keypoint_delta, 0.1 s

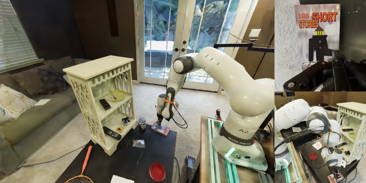R 186 859 777, -1 100 2, -56 1 -83, 0. Camera 967, -2 52 86, 100 4 0

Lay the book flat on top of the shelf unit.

R502501500504501495504500495
